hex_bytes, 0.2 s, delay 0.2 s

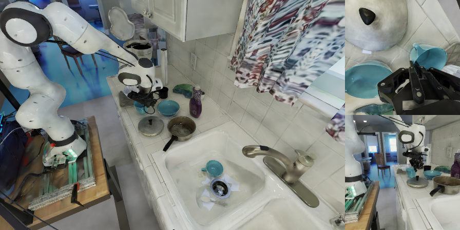R -158 675 813, -10 96 25, -89 -19 40, 4. Camera 739, 0 68 73, 100 0 0

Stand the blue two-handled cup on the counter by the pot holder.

804805802800800800FF5
